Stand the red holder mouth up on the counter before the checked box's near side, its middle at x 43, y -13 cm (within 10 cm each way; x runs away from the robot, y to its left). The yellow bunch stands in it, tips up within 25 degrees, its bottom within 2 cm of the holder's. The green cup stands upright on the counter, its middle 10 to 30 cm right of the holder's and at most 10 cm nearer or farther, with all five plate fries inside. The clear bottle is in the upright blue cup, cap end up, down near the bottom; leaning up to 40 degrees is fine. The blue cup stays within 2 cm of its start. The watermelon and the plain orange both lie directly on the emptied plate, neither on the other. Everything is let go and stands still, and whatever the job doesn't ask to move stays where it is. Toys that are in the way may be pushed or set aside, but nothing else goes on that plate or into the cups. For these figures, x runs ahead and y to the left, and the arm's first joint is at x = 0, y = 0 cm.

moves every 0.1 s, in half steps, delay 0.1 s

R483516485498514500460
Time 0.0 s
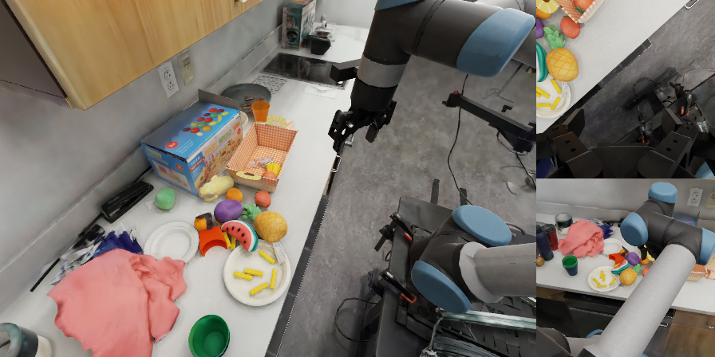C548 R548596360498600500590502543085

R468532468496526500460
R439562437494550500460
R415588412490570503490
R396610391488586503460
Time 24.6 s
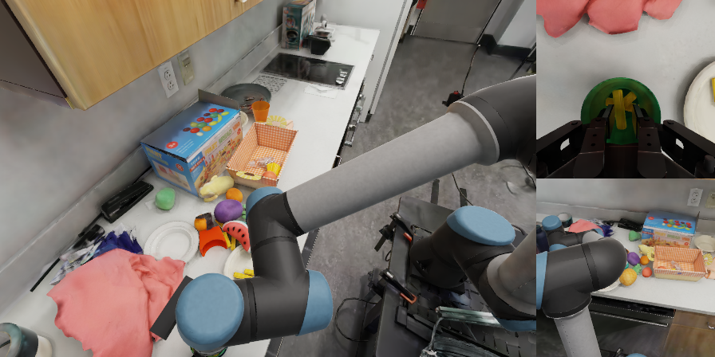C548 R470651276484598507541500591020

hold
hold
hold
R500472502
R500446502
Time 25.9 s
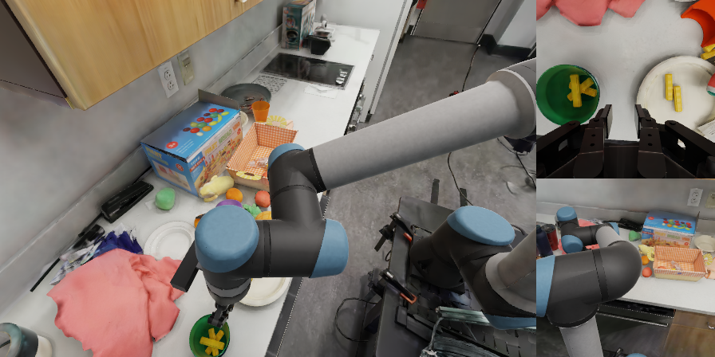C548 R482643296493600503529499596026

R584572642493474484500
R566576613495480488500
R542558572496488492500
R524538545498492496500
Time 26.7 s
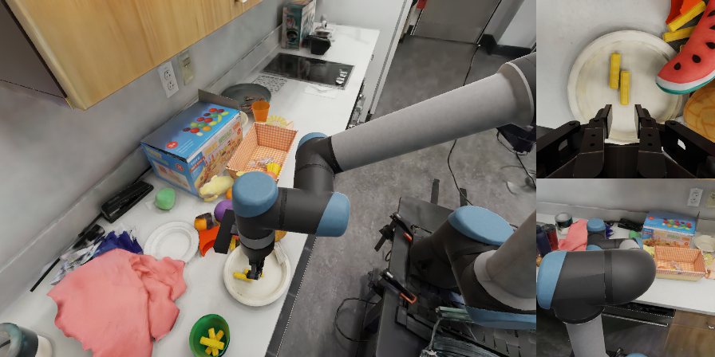C548 R493655315500600500517500599026

R500502504
hold
hold
hold
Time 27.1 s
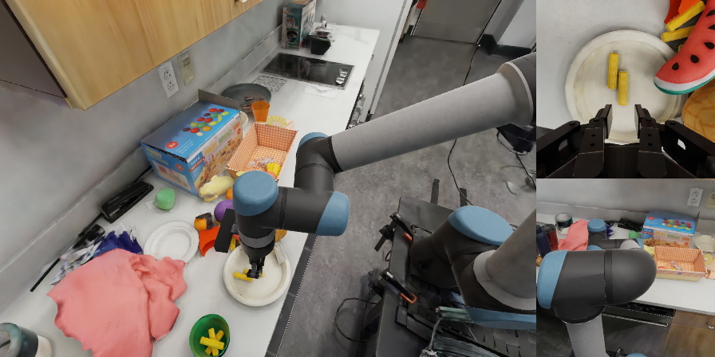C548 R493655316500600500517500599026

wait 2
R500526498
R500552498500502500500
R500568498
R500576498
R500566498
R500554498
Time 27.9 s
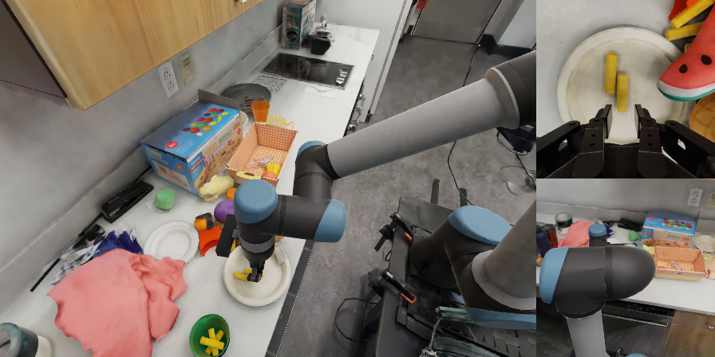C548 R493663316500600500518500598026

R500536498
R500522498
R500512498
R500508498
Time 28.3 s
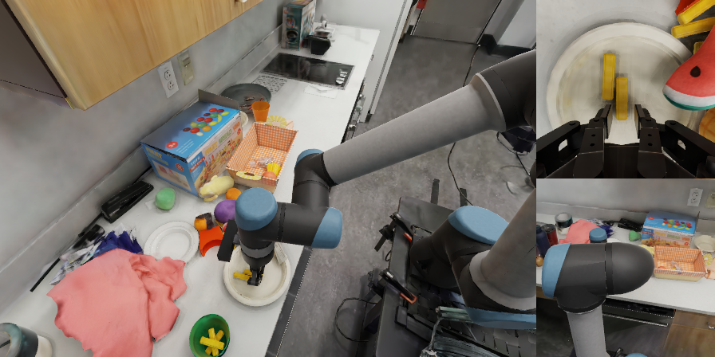C548 R493667316500600500518500598026

R500504498500502500474
R502502498500502500474
R502500498500502500474
hold
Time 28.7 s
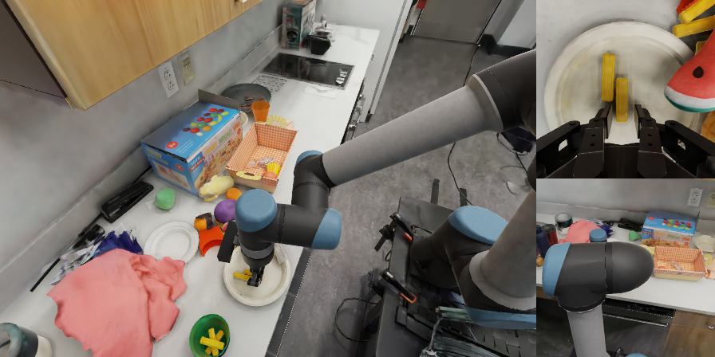C548 R493668316500600500519500598017

R500498500500500500483
R500498500500500500488
R500498500500500500488
R500472498500500500488
R500446498
R489406481
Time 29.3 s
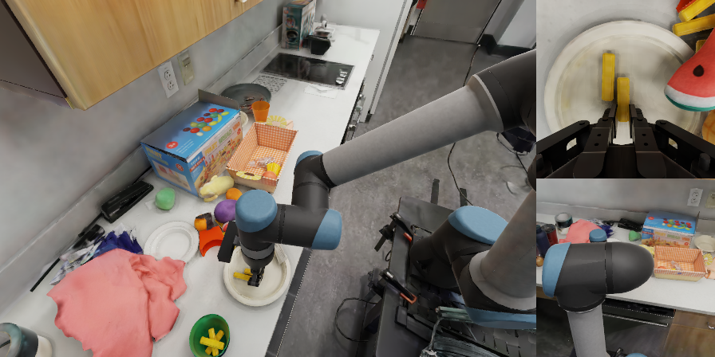C548 R494667315501600500519500598013

R478370463500500498490
R460358426498500492490
R444356395497502488490
R431362368497502484490
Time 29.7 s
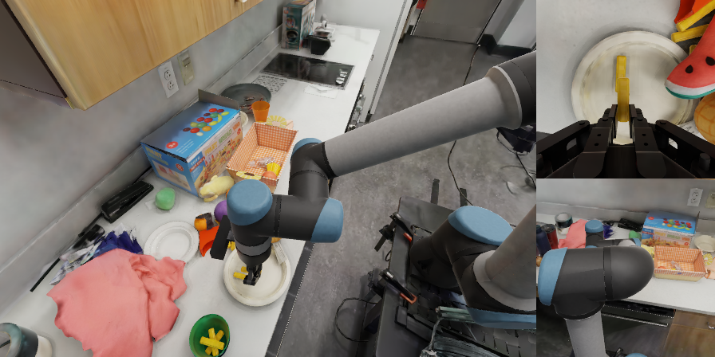C548 R490653310503600499519500598013

R422372350497504482490
R417382340497504480490
R417390334497504480490
R426436352497502482490
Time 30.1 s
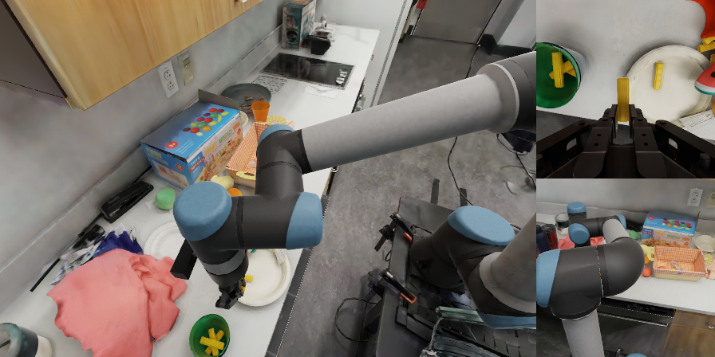C548 R481638292511599498521500598013

R435480369497502484490
R455532408497502490490
R471568440498500494490
R482578467
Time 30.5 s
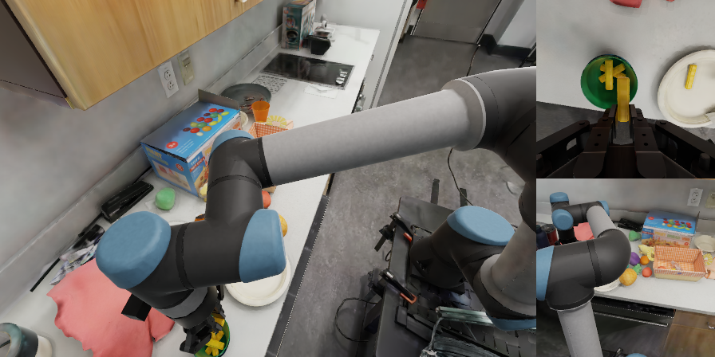C548 R474637277517599497522500598013

R489574483
R496560492
R498546496
R500530498
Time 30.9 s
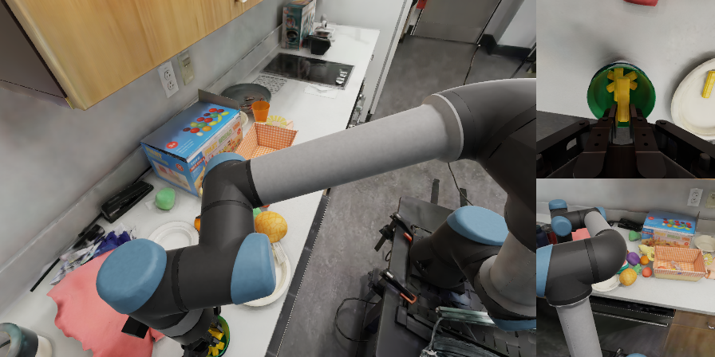C548 R473646275517598496521500598013

R500518500
R500510500500500500514
R500506500500500500507
R500504500500500500507
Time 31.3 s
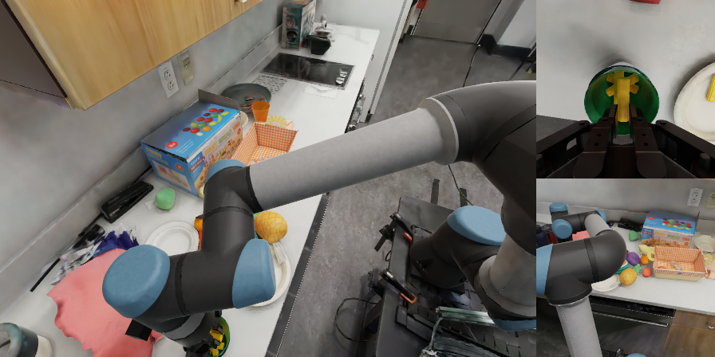C548 R473648275517598496521500598013

R500500500500500500507
R500500500
hold
hold
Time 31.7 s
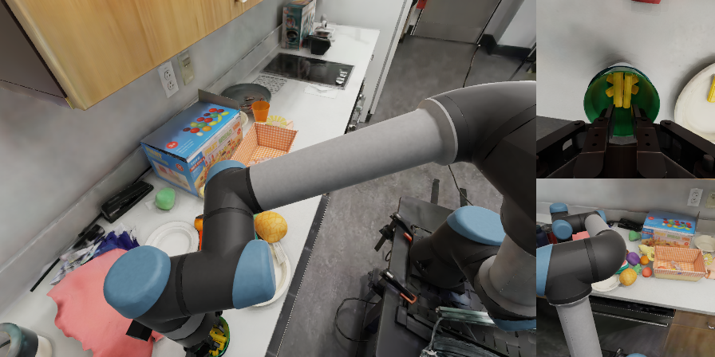C548 R473648275517598496521500598020

hold
hold
R500476500
R500452500
R508438536502502504507
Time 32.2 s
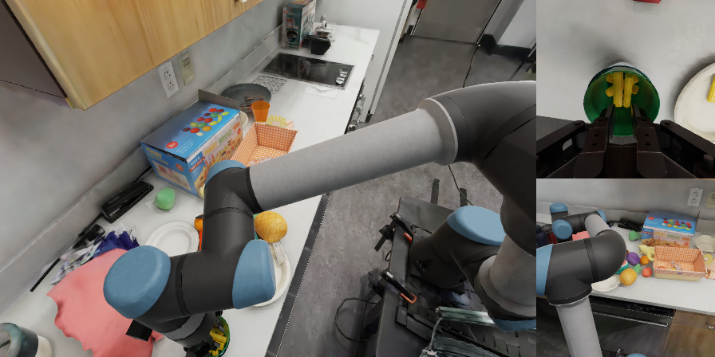C548 R473648275517598496521500598020

R514428569503502510507
R524450617503504516507
R532474652505504520507
R540496676505504524500
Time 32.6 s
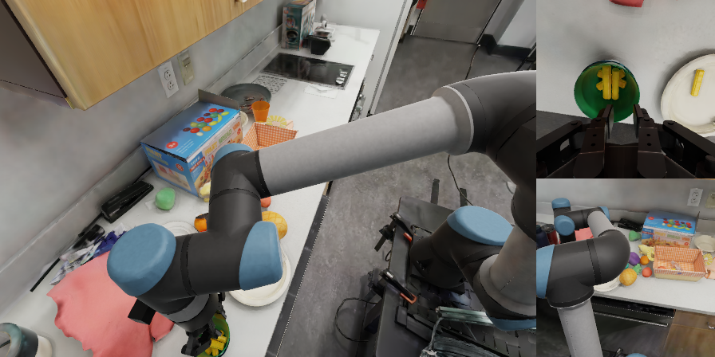C548 R475641284514599497522500597026

R544512690505504526500
R541538672505504524500
R536558652505504520500
R526574607505502514500
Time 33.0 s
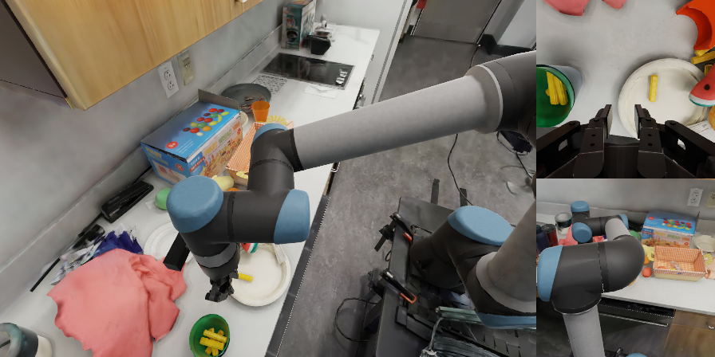C548 R479644303505600498524500597026

R516582571503502510500
R508564542502502506500
R505542522
R503524514
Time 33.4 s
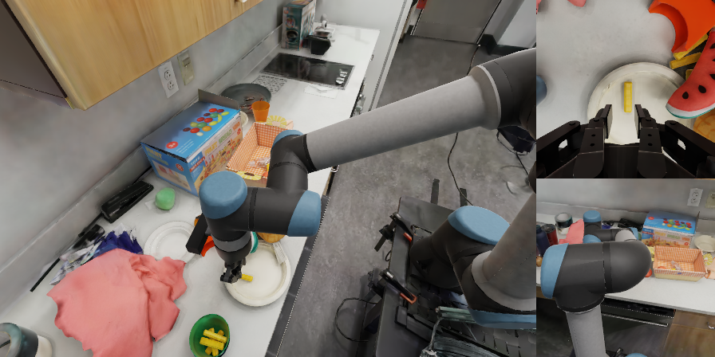C548 R482653313500600500524500597026

R500512508
R500506506
R500502506
R500502506
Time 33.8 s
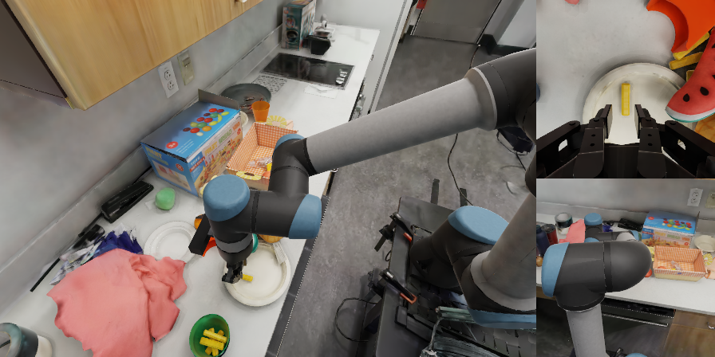C548 R482655313500600500525500597026

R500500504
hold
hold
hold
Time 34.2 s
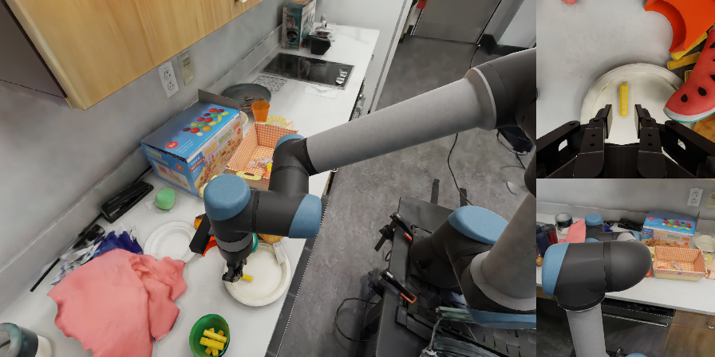C548 R482655314500600500525500597026

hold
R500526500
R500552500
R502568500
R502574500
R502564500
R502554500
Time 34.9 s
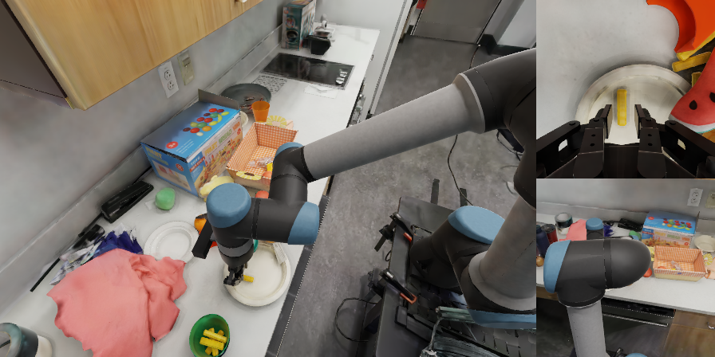C548 R482663314500600500525500597026

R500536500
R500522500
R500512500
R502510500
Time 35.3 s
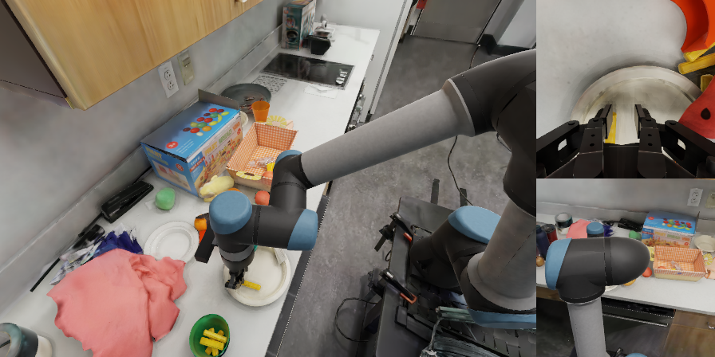C548 R482666314500600500525500597026

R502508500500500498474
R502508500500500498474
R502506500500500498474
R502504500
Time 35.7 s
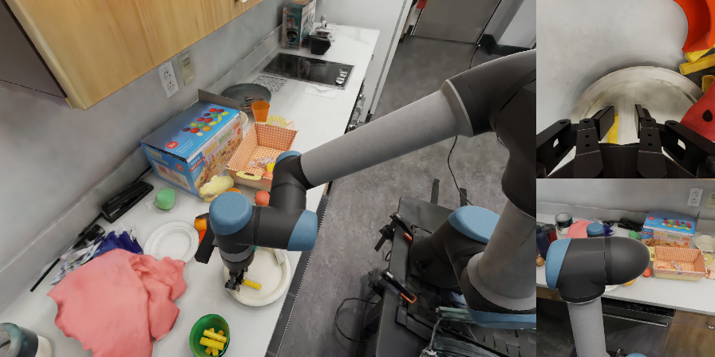C548 R482667314500600500525500597017

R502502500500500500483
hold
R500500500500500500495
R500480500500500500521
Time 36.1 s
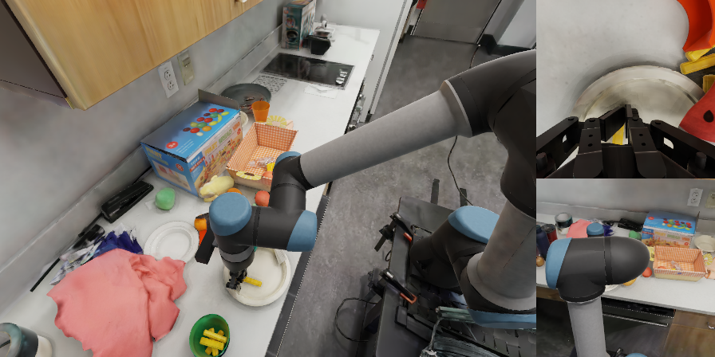C548 R482668314500600500525500597005

R502462498500500500521
R518442491500506500521
R531424486500514502521
R545424480500518502515
